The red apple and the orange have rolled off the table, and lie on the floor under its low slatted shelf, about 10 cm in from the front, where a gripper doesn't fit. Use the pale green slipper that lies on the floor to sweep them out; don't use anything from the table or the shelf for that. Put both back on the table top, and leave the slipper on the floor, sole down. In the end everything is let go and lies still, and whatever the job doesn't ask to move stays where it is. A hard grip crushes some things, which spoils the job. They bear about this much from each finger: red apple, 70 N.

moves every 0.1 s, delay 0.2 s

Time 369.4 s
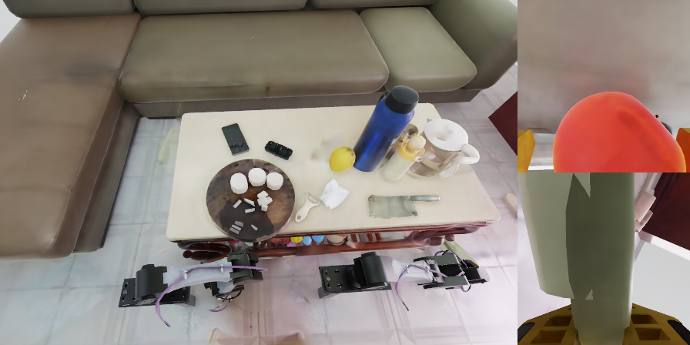C559 R736786304582545534528416546016 L452817303481584550405498468092

R499502500
R500499500501500500490
R501496500502499500490
R501494502505498500490
R501493503508498500490
R499494506510495502490
R496496508511494503490
R496497508509493503490
R496498507508494503490
R497498504505495502490
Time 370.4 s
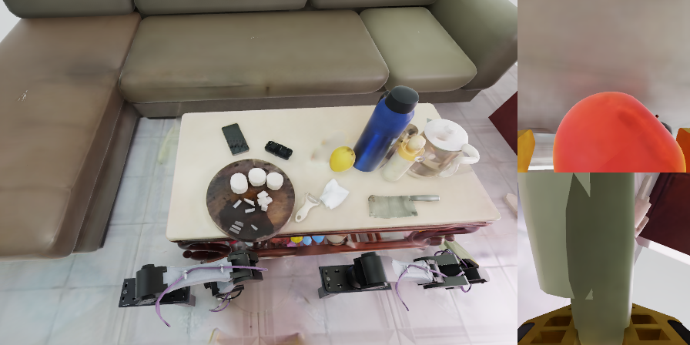C559 R736786306580545539527414543016 L452817303481584550405498468092

R498499501503497502490
R498499500501497501490
R498500499500497501490
R497503498499497501490
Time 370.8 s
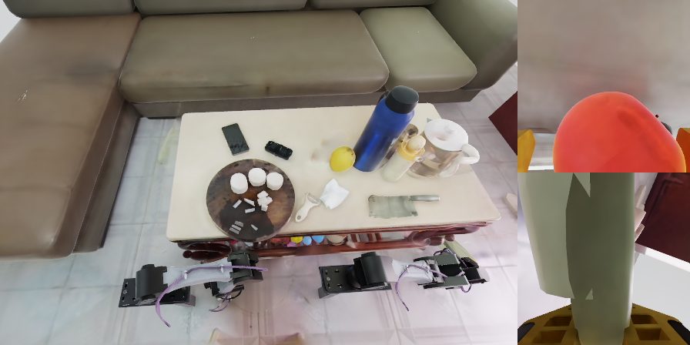C559 R735786308579544543526413542016 L452817303481584550405498468092

R498503498499498502490
R497505497499500502490
R496507497499501503490
R496507496500501503490
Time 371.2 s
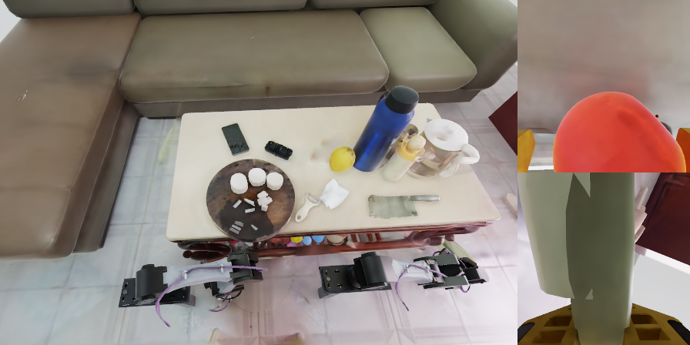C559 R734786308579545543525414544016 L452817303481584550405498468092

R497506494500501503490
R497506494500501503490
R497506495500501503490
R497506495500501503490
R497506494500501503490
R497506496
R497505497
R498505497
R498504498
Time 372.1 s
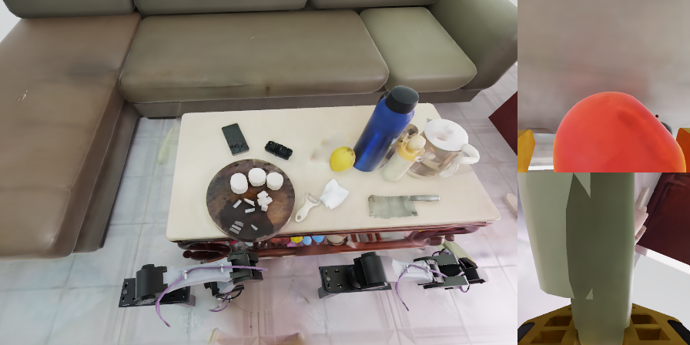C559 R734787308578545543525414544016 L452817303481584550405498468092

R499502498
R499502498
R500502498
R501500498
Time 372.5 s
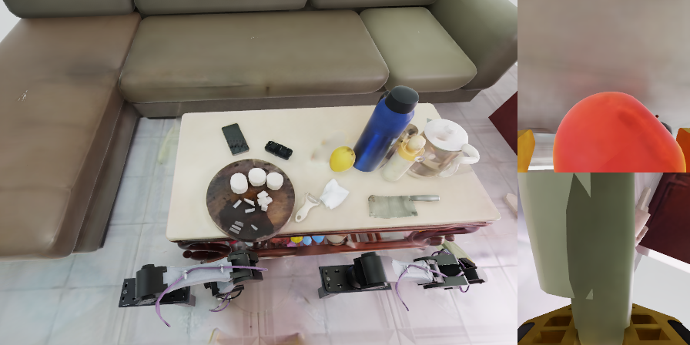C559 R733788308578546543527414543016 L452817303481584550405498468092

R501500498
hold
R501500498
R501499498
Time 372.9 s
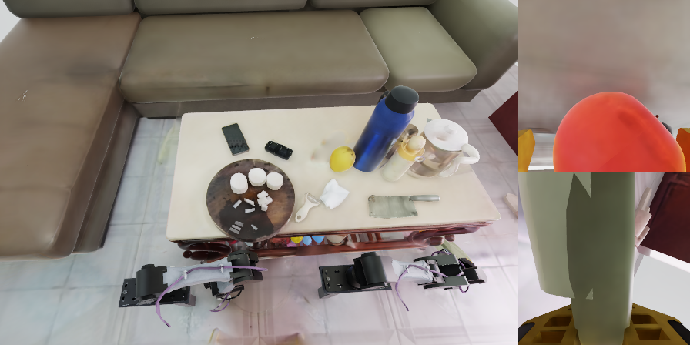C559 R733788308578546543528414543016 L452817303481584550405498468092

R501499499
hold
hold
hold
R501500499
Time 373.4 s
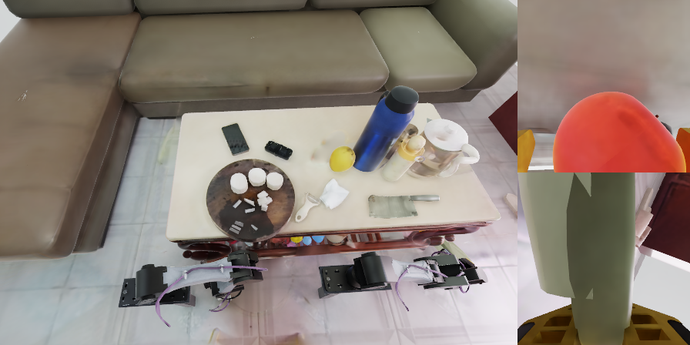C559 R733789307577547542529414543016 L452817303481584550405498468092

R500501499498501500490
R501502498497501500490
R501503497497502500490
R502502496497503500490
R502501495496504499490
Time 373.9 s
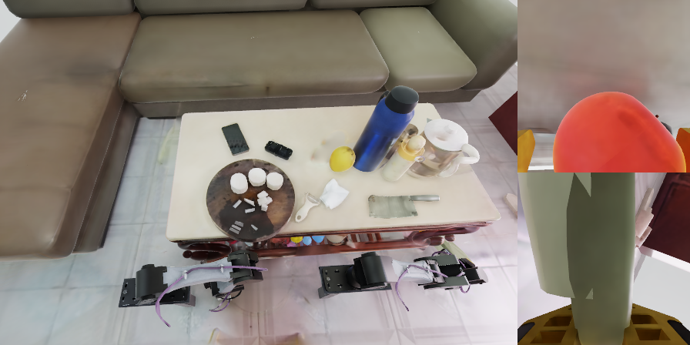C559 R733789307577547542529415543016 L452817303481584550405498468092

R503501495496505499490
R504500494495506498490
R504501494495506498490
R504500494495506498490
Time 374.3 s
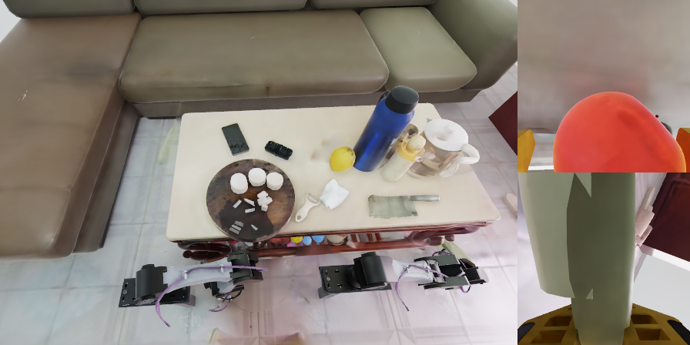C559 R734788307577548542529415543016 L452817303481584550405498468092

R504500494495506498490
R504500494495506498490
R504500494495506498490
R504500495495505498490
R504500495496505498490
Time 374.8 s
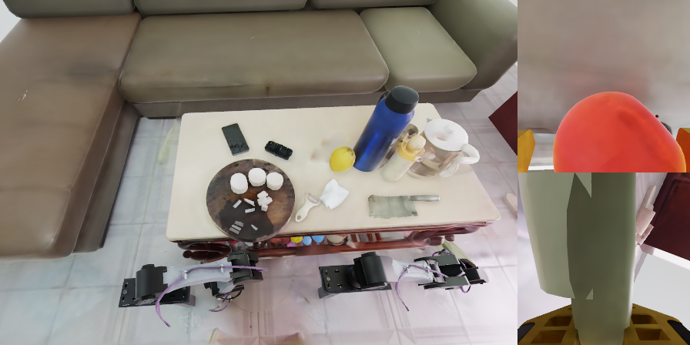C559 R734788307578548541530415544016 L452817303481584550405498468092

R503500495496504498490
R502500495497503498490
R501500495498502498490
R500501496
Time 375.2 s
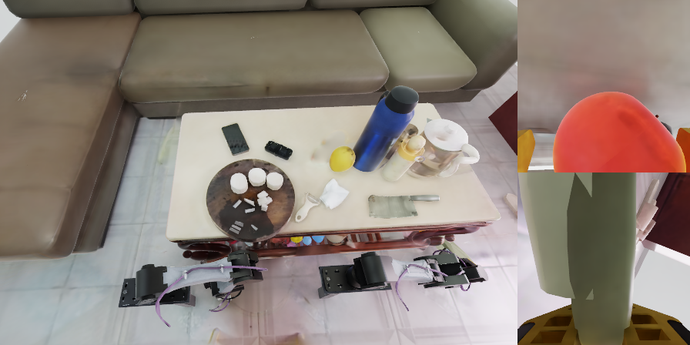C559 R735788307579548537530416545016 L452817303481584550405498468092

R499501498
hold
R497501505502496500490
R496501509504495500490
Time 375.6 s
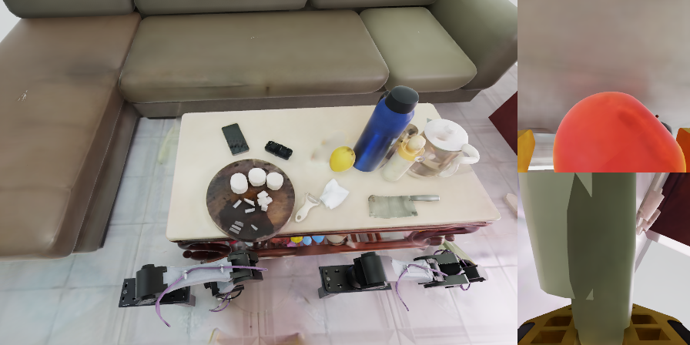C559 R736788304582549530531418547016 L452817303481584550405498468092

R496500511505496501490
R496501511506496501490
R496501511506496501490
R497500510506497501490
